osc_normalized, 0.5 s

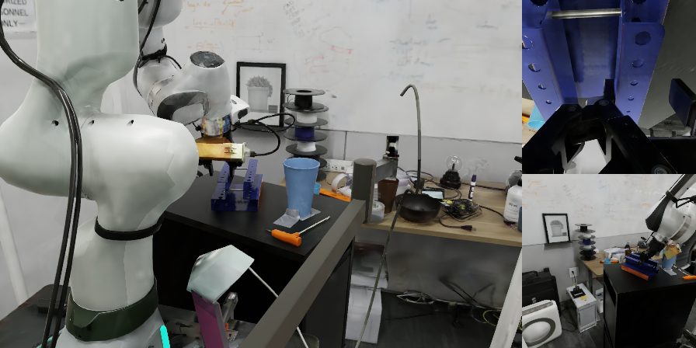R 544 63 86, 46 12 -88, -24 97 1, 50. Camera -419 -347 455, 90 28 -34, 30 -95 0

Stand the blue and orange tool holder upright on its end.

[0.002, -0.003, -0.001, 0.000, 0.000, 0.000, -0.13]
